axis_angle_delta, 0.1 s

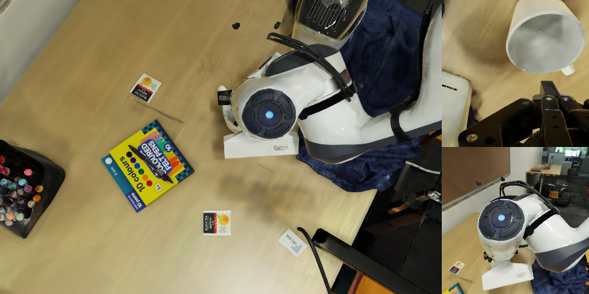R 656 97 154, 24 -40 -89, 86 51 0, 0. Camera 538 436 980, 13 -24 -96, -88 -47 0

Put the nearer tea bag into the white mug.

position: 0.0 0.6 -0.2; rotation: 0.88 0.47 0.02 2.2; gripper: 4.0
